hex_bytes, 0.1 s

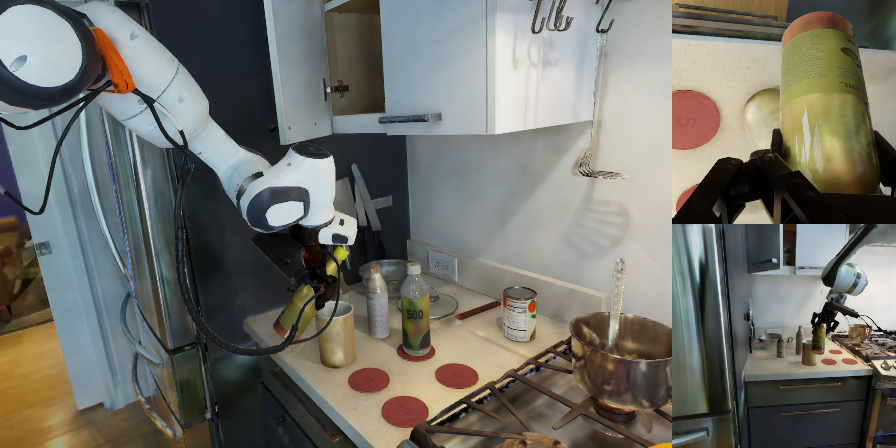R -86 379 871, -11 93 34, -58 -34 74, 63. Camera 565, -2 25 97, 100 9 0

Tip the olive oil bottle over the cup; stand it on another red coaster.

7AB77E7E284F7917E7BF4
